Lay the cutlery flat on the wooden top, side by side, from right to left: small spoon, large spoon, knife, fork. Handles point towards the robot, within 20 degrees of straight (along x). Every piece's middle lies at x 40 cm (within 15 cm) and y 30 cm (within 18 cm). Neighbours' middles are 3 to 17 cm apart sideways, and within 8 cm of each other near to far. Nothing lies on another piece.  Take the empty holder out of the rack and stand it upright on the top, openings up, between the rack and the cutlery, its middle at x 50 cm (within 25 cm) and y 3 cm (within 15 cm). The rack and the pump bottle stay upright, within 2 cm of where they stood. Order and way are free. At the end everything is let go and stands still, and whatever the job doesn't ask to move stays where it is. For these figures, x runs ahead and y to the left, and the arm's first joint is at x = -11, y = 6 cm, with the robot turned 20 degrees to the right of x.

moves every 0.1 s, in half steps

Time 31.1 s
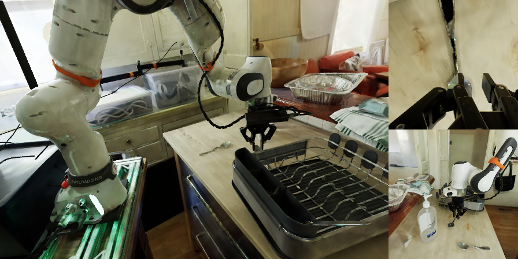C526 R553618430502600499400502504029e474478385

R519496488500478504500
R515496490500480504500
R515496490501482505500
R513496489501482505500
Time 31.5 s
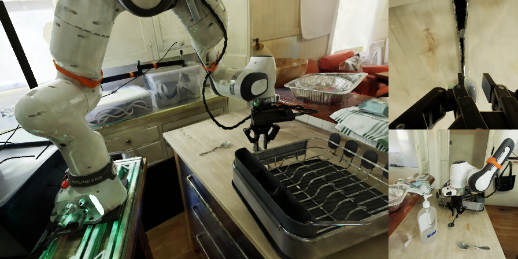C526 R556618429502600499400502496029e475479384

R514496487501482505500
R509496492501486505500
R505496496502490504500
R501496498502494504500
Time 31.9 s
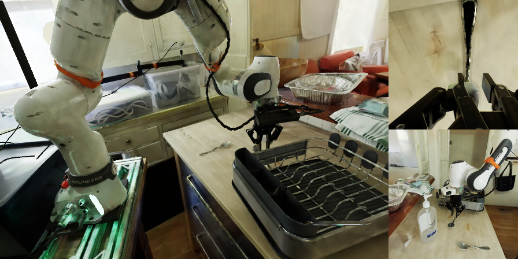C526 R558618427502600499400502492029e476480383

R498494499502494504500
R498494499501494503500
R498494499501494503500
R498496499
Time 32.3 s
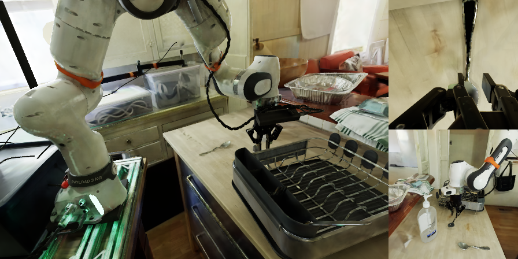C526 R558618428501600500401501490029e476480383

R498496499
hold
hold
hold
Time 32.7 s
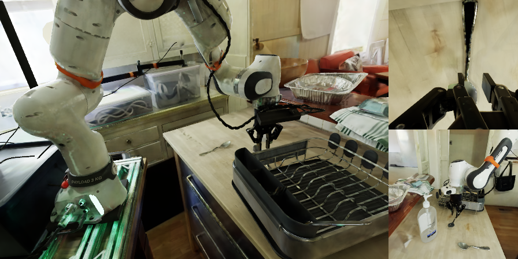C526 R558618427500600500401500489029e476480382

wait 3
R500520500
R501536498
R503544499
R507546500
R511542502
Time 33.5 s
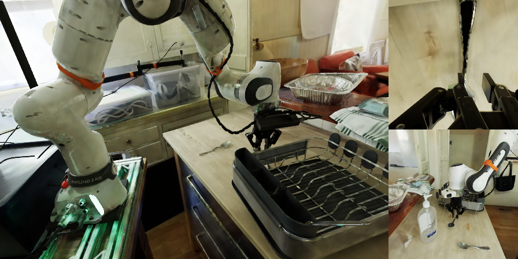C526 R556623427498600499401498488029e478483382

R512536503
R511530504
R513522505
R512520507
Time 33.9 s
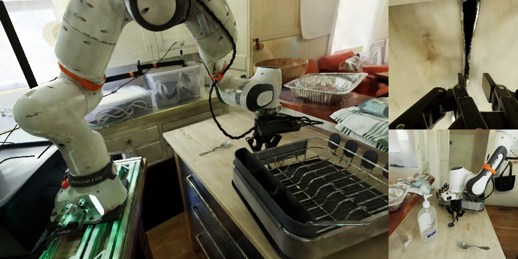C526 R556627427498600500401498488029e480486382

R512520507
R510522506
R509518505
R509514505
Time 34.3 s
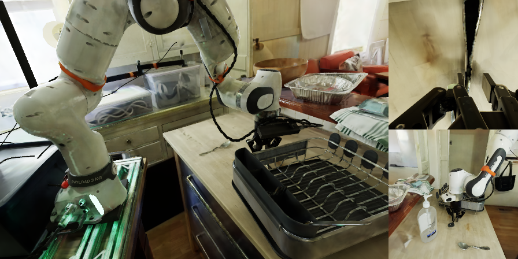C526 R556630427498600500401498487029e482487382

R511508504
R511504504500504496500
R511502504500504496500
R509502505
